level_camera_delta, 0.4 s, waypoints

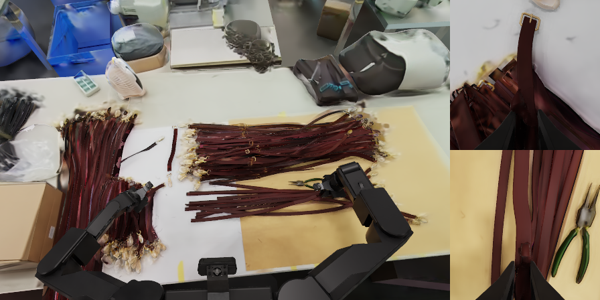R 411 1142 417, -29 95 -8, -20 2 98, 15. L -398 1200 427, 15 89 43, 68 22 -70, 21. Camera 1245, -2 87 49, 100 2 0

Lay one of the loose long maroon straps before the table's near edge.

R503491500502501501485 L495489504503499499479
